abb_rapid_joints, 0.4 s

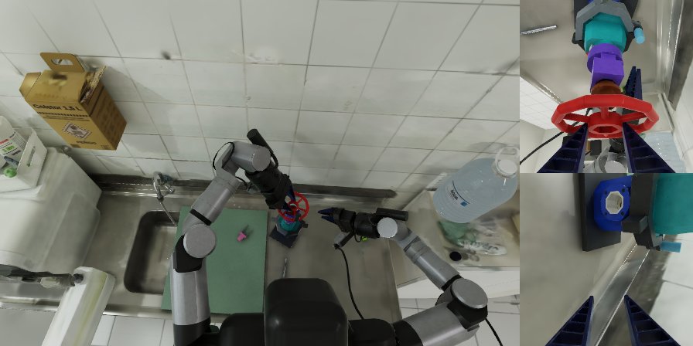R joints -41 -81 47 -99 -132 34 114, 454 -195 86, 36 72 -59, 30 51 81, 35. L joints -118 35 -87 -41 145 90 -16, 426 -54 273, -18 -46 -87, 93 -37 0, 38. Camera 58 50 1170, 48 0 -88, -2 -100 -1
T_ROB_R: MoveAbsJ [-40.8,-81.4,46.7,-98.5,-132.0,33.6,114.3], vmax, fine, tool0;
T_ROB_R: g_MoveTo 35.1;
T_ROB_L: MoveAbsJ [-118.3,34.7,-86.8,-40.9,144.5,90.0,-15.8], vmax, fine, tool0;
T_ROB_L: g_MoveTo 37.8;

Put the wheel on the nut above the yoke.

T_ROB_R: g_MoveTo 34.9;
T_ROB_L: MoveAbsJ [-118.3,34.0,-86.9,-39.7,144.5,90.3,-15.8], vmax, fine, tool0;
T_ROB_L: g_MoveTo 0.0;
